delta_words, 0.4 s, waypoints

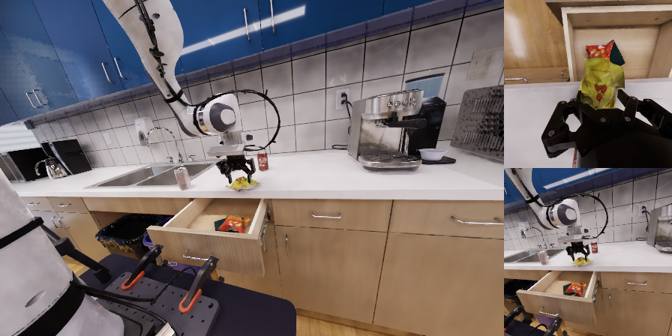R -86 245 584, 0 100 1, -96 -1 27, 85. Camera 464, -4 30 95, 99 14 0

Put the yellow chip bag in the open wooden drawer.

R right 2 up 59 near 1 tipaway 7 cw 6 tipleft 11 open 1
